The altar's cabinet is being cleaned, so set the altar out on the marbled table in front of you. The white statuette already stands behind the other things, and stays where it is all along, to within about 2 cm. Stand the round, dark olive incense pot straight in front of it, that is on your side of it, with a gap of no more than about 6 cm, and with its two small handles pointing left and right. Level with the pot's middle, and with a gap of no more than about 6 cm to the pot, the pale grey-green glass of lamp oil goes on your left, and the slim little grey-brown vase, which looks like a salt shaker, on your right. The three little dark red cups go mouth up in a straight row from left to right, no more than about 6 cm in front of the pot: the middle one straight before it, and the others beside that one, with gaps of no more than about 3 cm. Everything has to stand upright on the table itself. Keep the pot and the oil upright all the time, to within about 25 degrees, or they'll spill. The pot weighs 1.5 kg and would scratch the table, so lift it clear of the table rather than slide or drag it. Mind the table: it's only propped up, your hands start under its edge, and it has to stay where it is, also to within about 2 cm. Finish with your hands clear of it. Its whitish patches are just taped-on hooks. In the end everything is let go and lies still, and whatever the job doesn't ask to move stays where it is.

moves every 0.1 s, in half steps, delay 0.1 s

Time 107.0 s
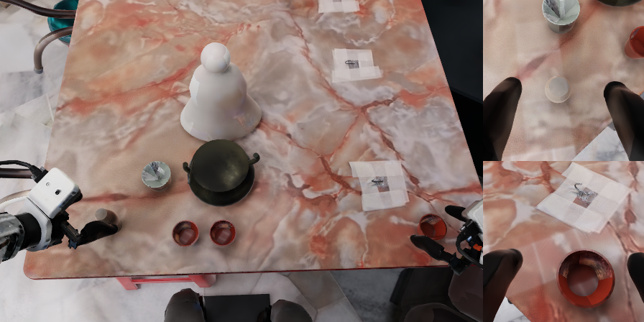C566 R583667296453564561581502559075e579619236 L437656294537581545579498438067e416614230

R523508487496508496500 L488510495498496502500
R521510489498508496500 L488512495498494502500
R519510491498508496500 L488512495498494502500
R519512491498508496500 L490512495498496504500
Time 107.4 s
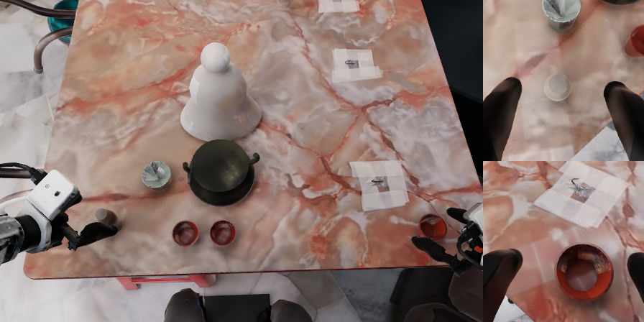C566 R584668295455564562582502557075e579619236 L437657294537581546580498439067e416614229

R519512491496508496500 L490512493
R519514489496508496500 L490514493496496504500
R519512489496506494500 L488512495498496502500
R517510489496506496500 L490510495
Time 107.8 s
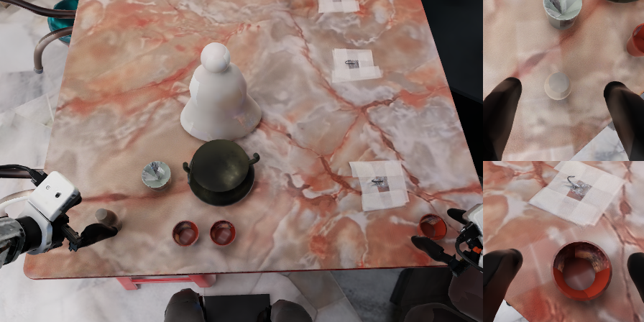C566 R584669296456564564583502555075e579620236 L437658294536581545580498440067e416614229

R517510487496504496500 L490508495
R515508487496504496500 L490506497
R517508487496504496500 L490508497
R515506489494502496500 L494506498
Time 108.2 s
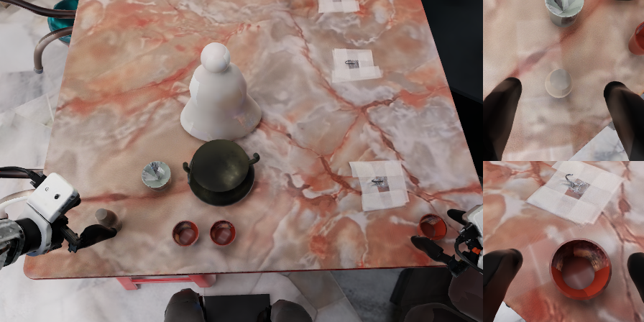C566 R585670295457564564584502554075e579620236 L436658294536581546580498440067e416615229

R512502493 L496504498
R508502495 L498504498
R504502496
hold
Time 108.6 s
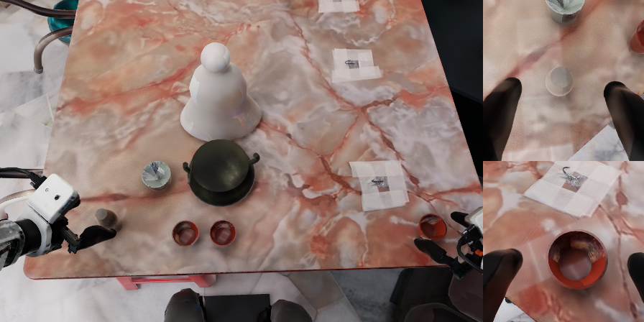C566 R586670294459566563584501554075e579620236 L436659293535582545580498441067e416615229

hold
hold
R500506502 L500512502
R500512504 L500522504
R500514506 L502528506
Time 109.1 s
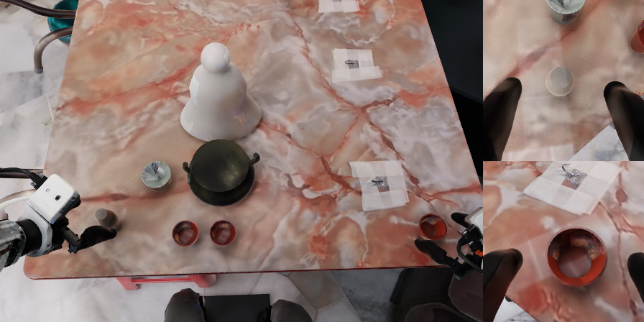C566 R587671295459566563584501554075e579621236 L436660293536582545580498440067e416616229

R498516506 L500526506
R498512504 L500522504
R498510504 L500520504
R496510504 L504518504
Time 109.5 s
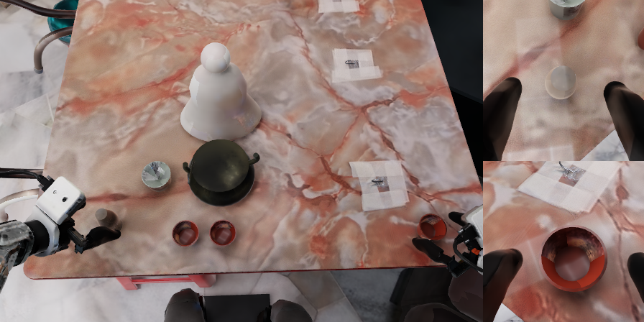C566 R587673295459566563584501554075e578623238 L436665294536582545580498440067e416618230

R494510506 L504516504
R494508506 L504516504
R496508506 L504512504
R496506506 L502512504
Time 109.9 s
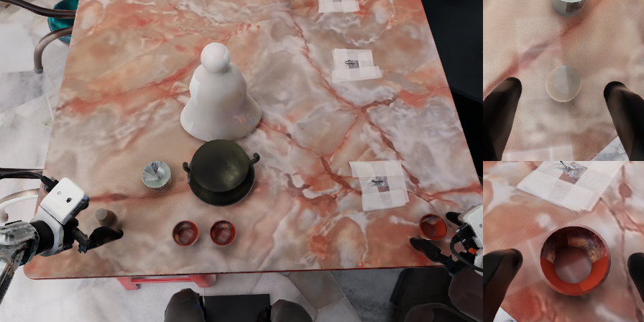C566 R586675296459566562584502554075e578624238 L437667295535582545581498441067e416620230

R496506504 L502510504
R496506504 L502510504
R496506506 L504510504
R496504506 L504506504
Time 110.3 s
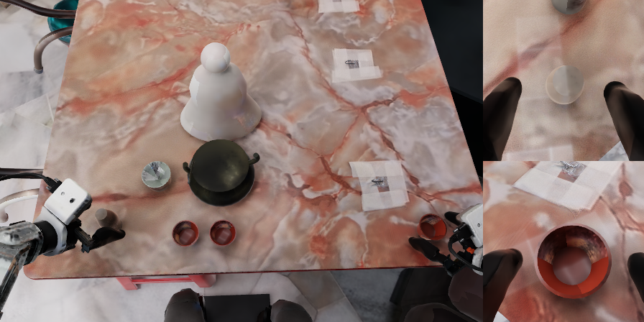C566 R586675297459566563584501554075e578625239 L437669295535582545581498441067e416621231

R494504504 L502506504
R494506504 L502506502
R494506506 L504508504
R494506506 L504508504
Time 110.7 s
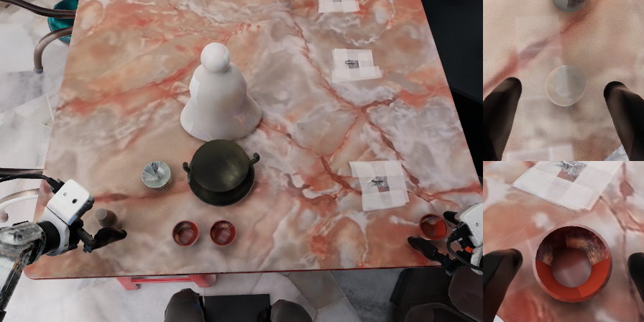C566 R586676297459566563584501554075e578625240 L437671296535582545581498441067e417622231

R494506504 L504508504
R494506504 L504508504
R494506506 L504508504
R494504506 L504506504
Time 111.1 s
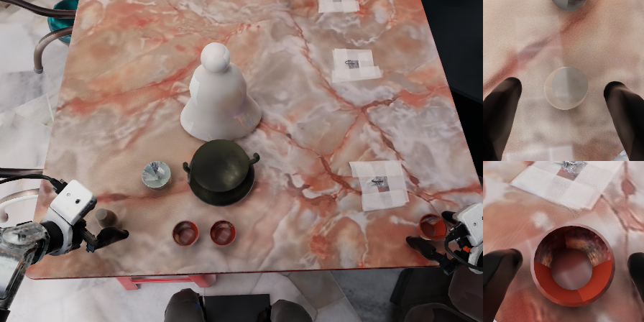C566 R586677297459566563584501554075e577626240 L437673296535582545581498441067e417623232

R494502504 L502502502
R496502504
R496500504
R496500502
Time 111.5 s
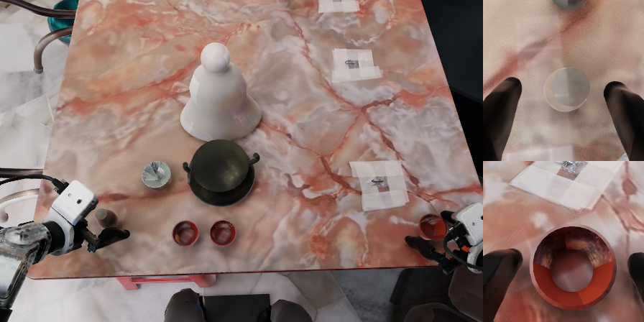C566 R585677298459566563584501554075e577626240 L437673296535582545581498441068e417624232

hold
hold
hold
hold
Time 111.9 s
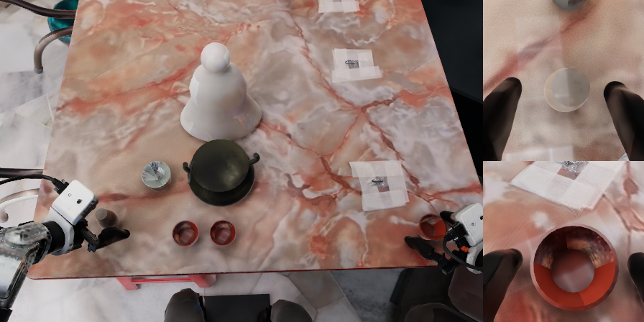C566 R585677297459566563584502554075e577626240 L438673296535582545581498441068e417624232

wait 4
R500500500502500500460 L500500502500500500460
R500500500502500500460 L500500500500500500460
R502500500500502500471 L500500500500498500463
R500502500500502500484 L500502500498498500481
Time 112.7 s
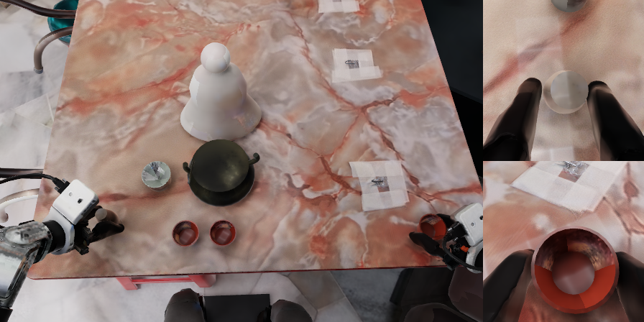C566 R585677297459566563584501554049e577626240 L438673297535582545580498441035e417624232

R500502500500500500484 L500502500498498500483
R500500500500500500484 L498502498498500500483
R500496500 L500502498500500500483
R498490500
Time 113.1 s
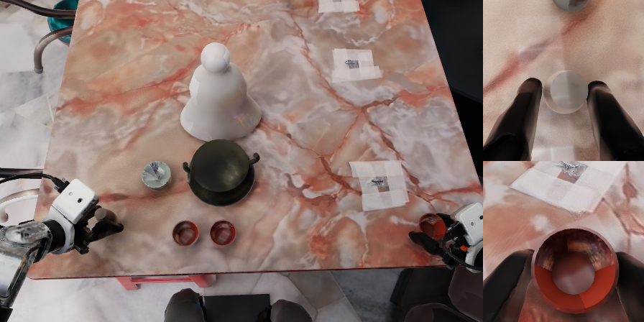C566 R585677297459566563584501554049e577626240 L438673297535582545581499441035e417624232

R498486500
R496476504 L502490498
R496472504 L504478500
R494470506 L506466502
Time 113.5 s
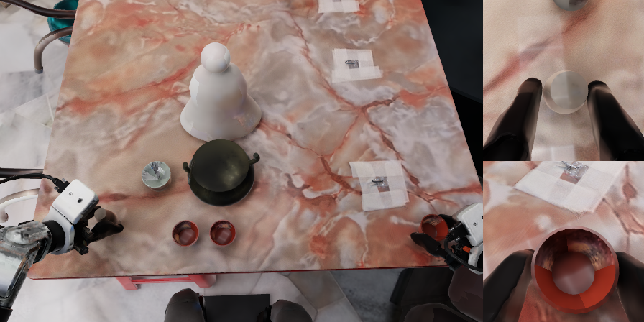C566 R585675297459567562584501554049e578623238 L437672296534583544581498441035e417623232

R494472506 L508460505
R496480506 L506470504
R498488506 L506482504
R500492504 L504490506
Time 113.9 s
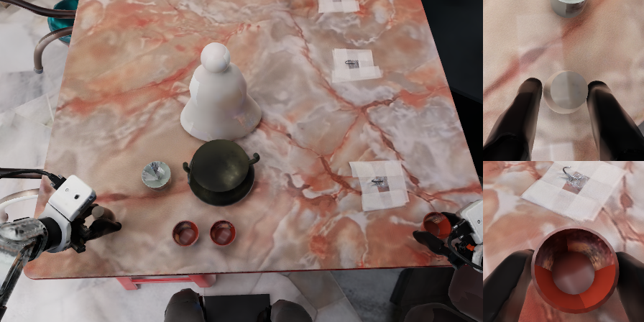C566 R584672297459566562584502554049e579621237 L438668296534583544581498442035e416621232

R500494504 L502492504
R500494504 L502492504
R500494504 L502492506
R502496502 L502494504
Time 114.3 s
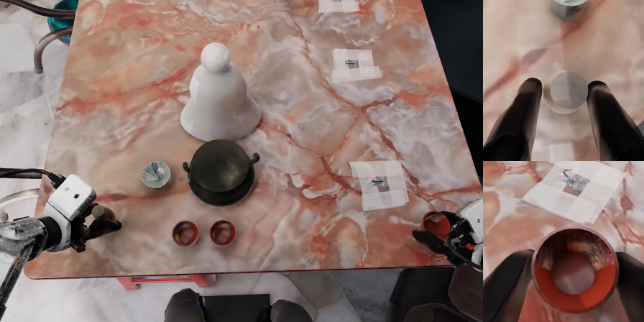C566 R584671297459566563584501554049e579620237 L438667296534583545581498441035e416621233

L502496502
hold
hold
hold
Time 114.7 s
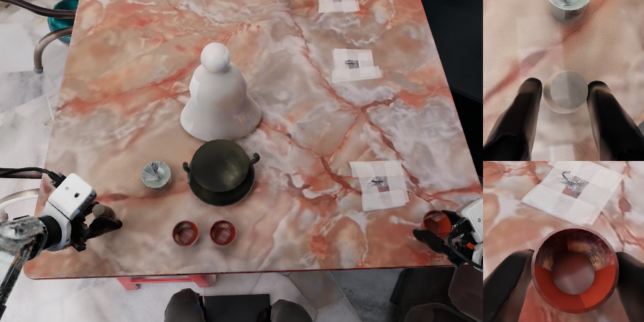C566 R584671297459566563584501554049e579620237 L438667297534582545581499441035e416621233

hold
R490496501500496500490 L504498502
R478492505500494500490 L508494503500502500490
R468490506500492500490 L510494501
R468492506500492502490 L512498499498504498490
R468494506502492502490 L510498499
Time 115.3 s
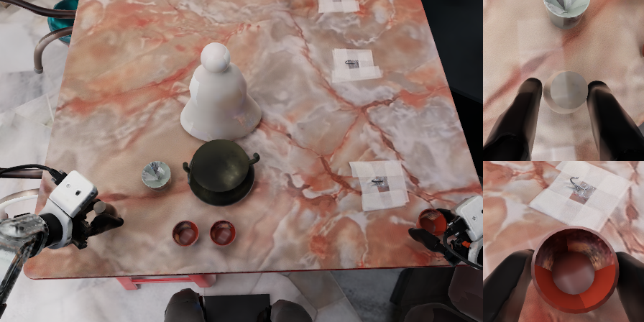C566 R580670298457566561582501557049e579618236 L440665298535582546580499440035e416621233

R468498506500492502490 L512498499498504500490
R464498504500490500490 L512498499
R464498504500490500490 L512498499498504500490
R464500504500490500490 L512500499
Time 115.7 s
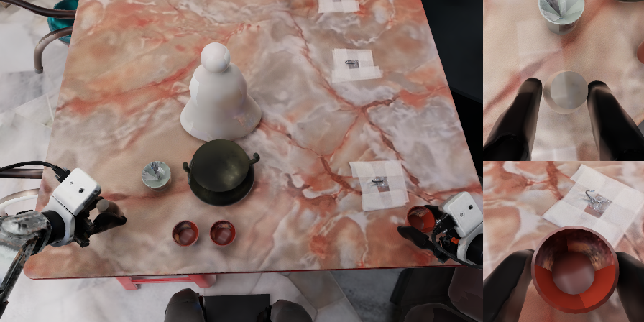C566 R574669299453565559579501561049e580617236 L441664298535582545579500439035e417621234

R464502504500492500490 L514500499498504498490
R476502500498494500490 L510502499
R474502498500492500490 L510502497
R472504498498492500490 L512500499498504500490
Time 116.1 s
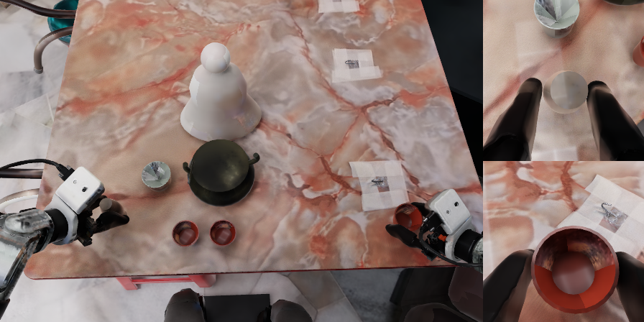C566 R570669299451565558577501564049e580616236 L443664298536582545578499438035e417621235

R466504500500490498490 L514498499
R464504500498490498490 L514500499498504500490
R464504500500490498490 L514502497498504500490
R462504499500490500490 L514500499498506498490
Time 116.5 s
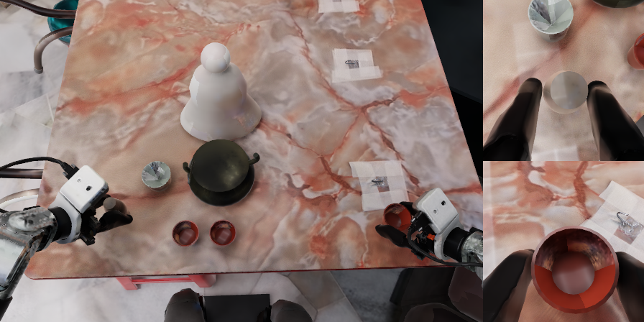C566 R564669299448565555574501568049e580616236 L445663298537582544576500435035e417621236

R462504499500490500490 L514500499
R466502500500492500490 L512500501
R466502500500492500490 L512500499498504500490
R466502500500492500490 L514500499498506500490
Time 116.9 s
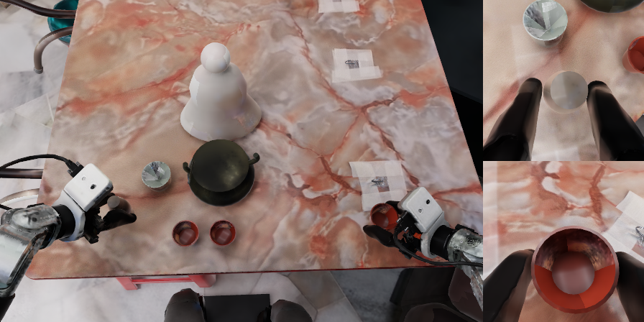C566 R559669299446565553571501571049e580615237 L447662299538582543575500434035e417621238

R464502500500490498490 L516500499498506500490
R462504498500490498490 L516500497498506500490
R460504497500490500490 L516500497498506500490
R460502497500490500490 L516500497498506500490
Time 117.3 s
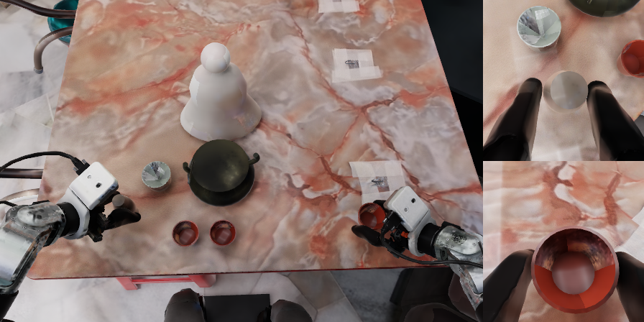C566 R553669299444566551567501574049e580616237 L449661299539582542573500432035e417621239

R460504497500490500490 L516500499498506500490
R464504498500492500490 L514500499
R464504498500492500490 L514500497498506500490
R462502496500490500490 L514500497498506500490
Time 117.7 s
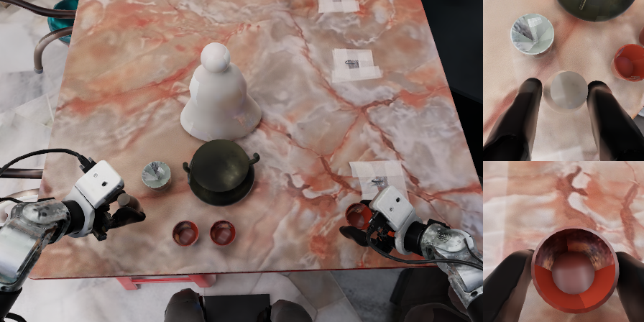C566 R548670299442566548564501576049e579616238 L451660299541582541571500430035e418621241

R458502495500490500490 L516500497498506500490
R458502495500490500490 L516500499498506500490
R458502495500490500490 L516500499498506500490
R460502495500490500490 L516500499498506500490
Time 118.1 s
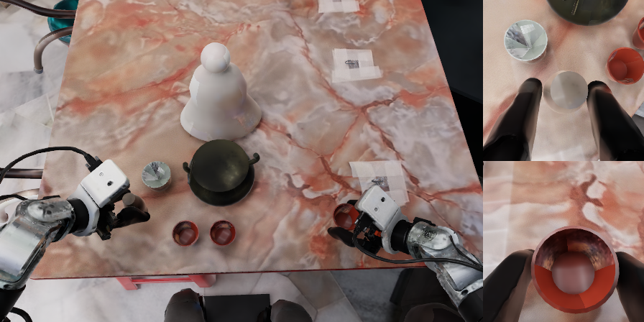C566 R541670298440566545561501579049e579617239 L454659299542582539568500427035e418621242

R460502495500490500490 L516500497498506500490
R464502496500492500490 L514500497498506500490
R462502494500492502490 L514500497498506500490
R460502493502490502490 L516500497498506500490
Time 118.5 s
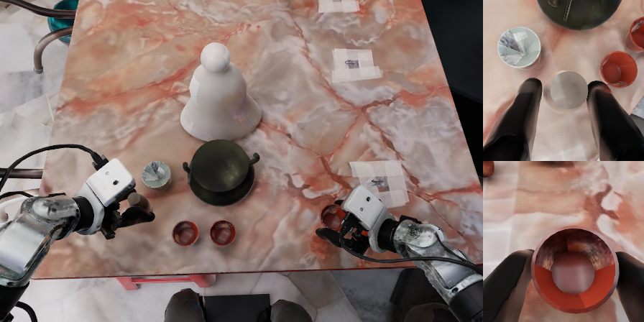C566 R536670298438566543558501581049e579618241 L456658299544582538566499425035e418621243

R458500495502490500490 L516500499
R458500495502490500490 L514500499498506500490
R458500493500490500490 L514500499
R458500493500490500490 L514500497498506500490
